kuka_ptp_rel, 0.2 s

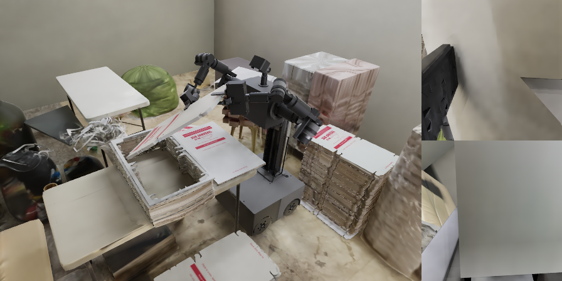R joints 33 90 105 77 -51 -55 -28, 574 -25 435, 68 72 13, 37 -48 79, 15. L joints -40 54 -1 -61 -139 53 -66, 554 230 605, 56 -81 -19, 11 -16 98, 38. Camera 1260 1238 1198, -46 -68 -56, -83 56 0

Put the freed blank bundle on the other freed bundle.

R: PTP_REL {A1 -0.23, A2 0.65, A3 -2.08, A4 -1.48, A5 -1.54, A6 0.03, A7 -1.96}
R: GRIP(0.0)
L: PTP_REL {A1 4.06, A2 -5.94, A3 -0.66, A4 -9.46, A5 0.80, A6 -6.46, A7 0.64}
L: GRIP(0.0)
